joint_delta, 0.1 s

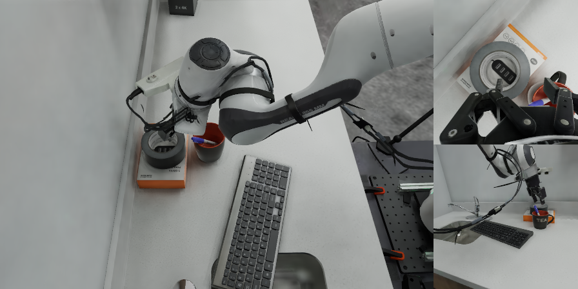R joints -10 28 -2 -92 -17 137 -132, 735 -184 129, 24 -26 -94, -75 -66 -1, 65. Camera 665 405 865, -3 -59 -81, -100 5 0

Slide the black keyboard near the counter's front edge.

R532476499488519444601517
